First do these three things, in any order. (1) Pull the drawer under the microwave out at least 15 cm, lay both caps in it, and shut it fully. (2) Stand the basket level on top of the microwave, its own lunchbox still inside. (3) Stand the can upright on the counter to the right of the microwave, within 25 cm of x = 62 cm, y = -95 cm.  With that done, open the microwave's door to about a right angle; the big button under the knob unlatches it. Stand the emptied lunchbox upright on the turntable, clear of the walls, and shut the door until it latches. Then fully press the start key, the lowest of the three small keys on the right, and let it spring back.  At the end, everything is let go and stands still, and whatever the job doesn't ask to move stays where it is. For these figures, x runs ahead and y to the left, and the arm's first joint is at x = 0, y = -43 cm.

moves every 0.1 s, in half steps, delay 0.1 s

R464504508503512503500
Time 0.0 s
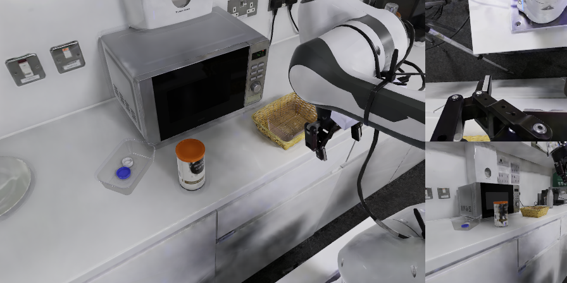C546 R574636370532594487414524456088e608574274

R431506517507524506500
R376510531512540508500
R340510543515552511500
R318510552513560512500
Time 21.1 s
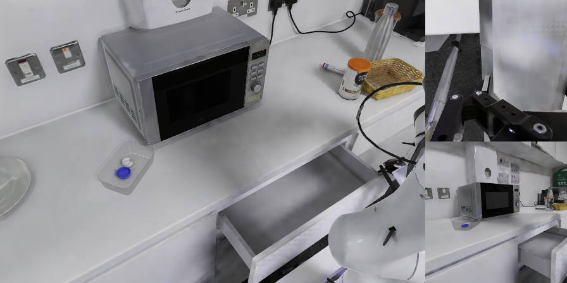C546 R639711402475588540453453575088e600562333

R510516483491500495500
R508516484492500497500
R509516485494500496500
R507514486
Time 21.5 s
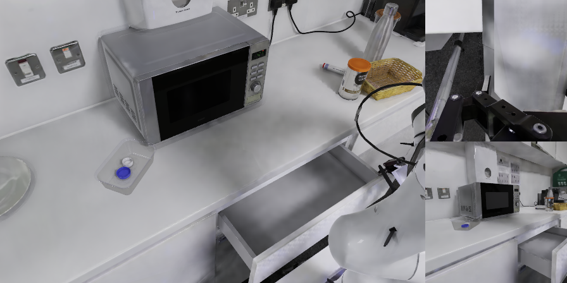C546 R640711402476589538452455575088e600562333

R506514487
R506514489
R504512490
R503512490
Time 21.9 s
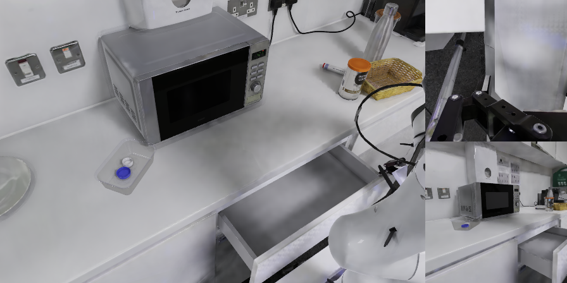C546 R640711401477589538452455575088e600562333

R503512492
R501510493
R500510496
R500510496
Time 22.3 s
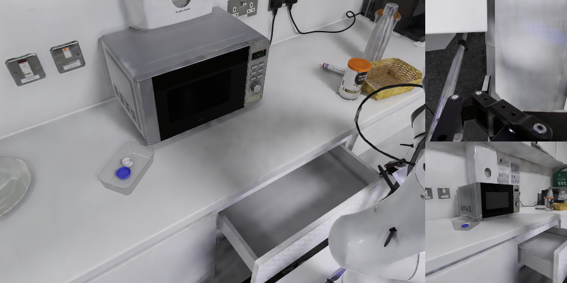C546 R640712401477590538452456576088e600562333

R499508498
R500504500
hold
R500498504
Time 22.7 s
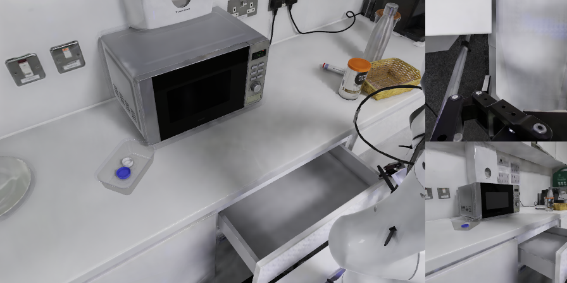C546 R640713400478591536451458576088e600563334

R500496506
R499494509
R499494509
R499494509
R495462515497500499500
R489432520491500495500
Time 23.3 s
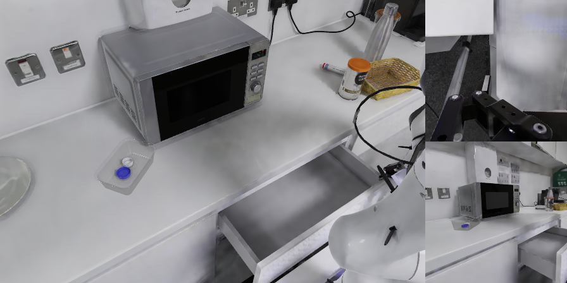C546 R640713399478591535451458577088e600563334

R465388521482500488500
R441348524479502480500
R391340523485502480500e413490285
R356342511490504480500e396502279
